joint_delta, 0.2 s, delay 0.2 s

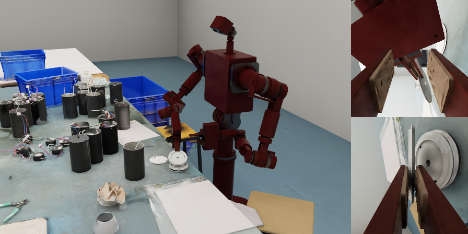R joints 141 -104 -143 -60 58 43 63, 385 212 74, 26 86 -45, -13 -43 -90, 5. L joints 70 80 23 -101 73 109 -7, 277 144 91, 100 -5 0, 0 0 -100, 29. Camera 948 1740 843, -32 -88 -34, -94 34 0

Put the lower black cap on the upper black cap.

R503483486547525468468495 L500500500500500500500499
